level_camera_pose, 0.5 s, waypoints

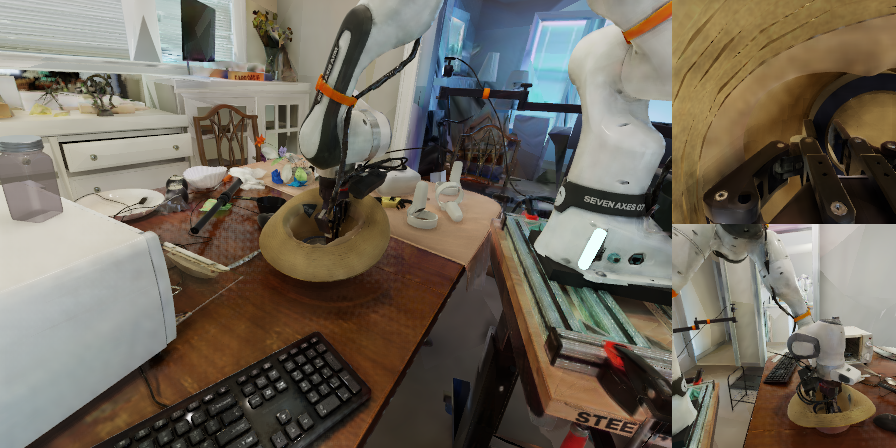R 18 380 745, 3 100 3, -50 4 -87, 20. Camera 414, 3 42 91, 100 -7 0
R505595436503600503450504413020

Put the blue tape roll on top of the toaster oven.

R502562432505600503449505414000
